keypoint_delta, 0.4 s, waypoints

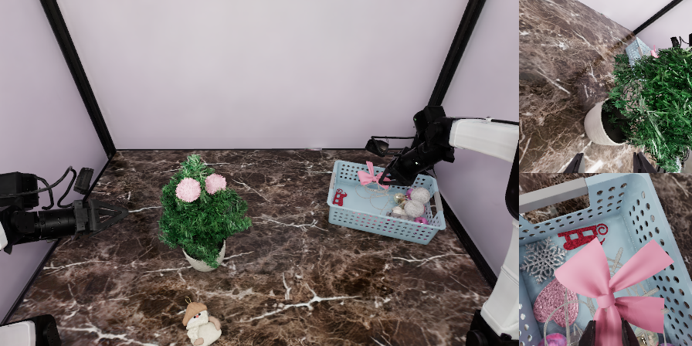R 346 550 621, -36 86 36, 61 -8 79, 21. L -315 493 440, 77 38 51, 59 -72 -36, 35. Camera 668, -1 65 76, 100 1 0

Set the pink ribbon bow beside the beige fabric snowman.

R499484495503499507498499500 L500500500503497498497503502
